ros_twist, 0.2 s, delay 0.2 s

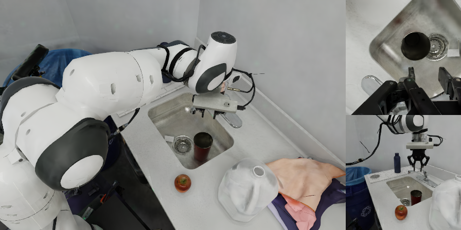R 601 -43 177, 1 0 -100, -53 85 0, 39. Camera 119 -313 874, 44 42 -79, 69 -72 0

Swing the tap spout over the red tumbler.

twist: {linear: {x: 0.042, y: 0.120, z: -0.006}, angular: {x: 0.00, y: 0.03, z: -1.29}}
gripper: {position: 0.048}
